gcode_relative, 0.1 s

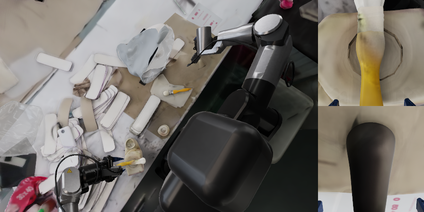R 262 -599 126, 2 -50 -86, 100 4 0, 76. L 249 250 140, -46 -45 -76, -70 71 1, 51. Camera 187 -4 1037, 9 -13 -99, -81 -58 0

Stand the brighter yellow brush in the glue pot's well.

T2 G91 G1 X-1.4 Y-1.8 Z-3.5 A0.0 B-0.1 C0.1 S50.2
